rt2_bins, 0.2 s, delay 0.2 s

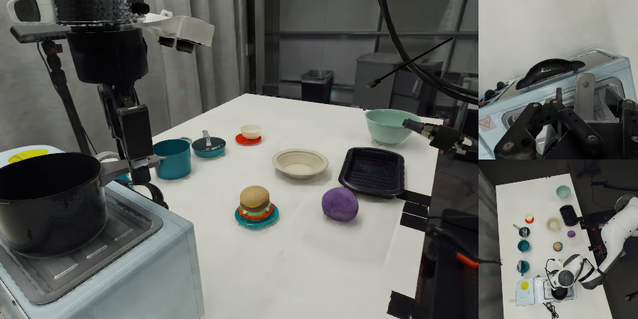R 581 287 257, 0 0 -100, -90 43 0, 61. Camera 275 499 441, 49 -74 -46, -84 -54 -4

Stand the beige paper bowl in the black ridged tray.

0 128 127 156 123 124 122 79
